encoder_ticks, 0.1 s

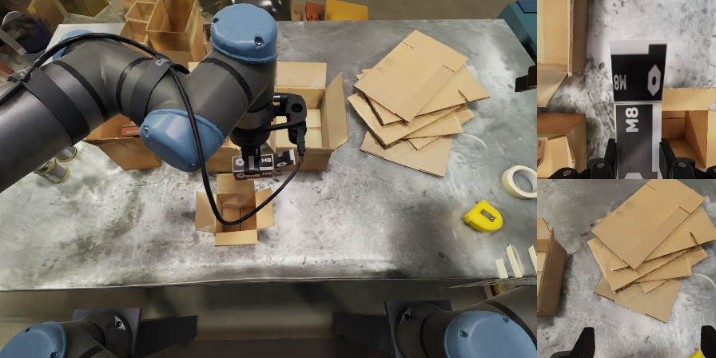R joints -74 -54 -111 -77 83 15, 378 -451 425, 51 -1 -86, -2 -100 0, 87. L joints -121 -92 -101 -77 92 56, 354 18 234, 0 0 -100, -100 -5 0, 37. Camera 72 -7 749, 43 -2 -90, -2 -100 1
1212,1432,789,1171,2987,2219,87,669,1005,895,1170,3090,2682,37

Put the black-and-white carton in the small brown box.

1212,1432,789,1171,2987,2219,87,664,1102,761,1208,3090,2678,23
